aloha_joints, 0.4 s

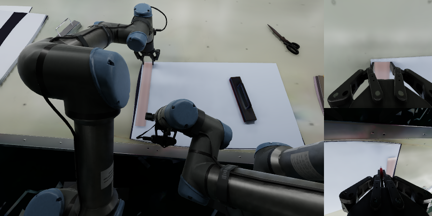R joints -20 -88 -137 -26 78 -107, 327 22 102, 30 22 -93, 5 97 25, 10. L joints -99 -135 -73 -62 90 -6, 715 89 18, 0 1 -100, -5 -100 -1, 51. Camera 74 2 748, 43 0 -90, 1 -100 0
[-1.722, -2.356, -1.277, -1.081, 1.578, -0.112, 0.58, -0.348, -1.544, -2.395, -0.455, 1.361, -1.873, 0.11]

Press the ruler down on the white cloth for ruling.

[-1.743, -2.366, -1.255, -1.092, 1.578, -0.132, 0.47, -0.348, -1.544, -2.395, -0.455, 1.361, -1.873, 0.00]
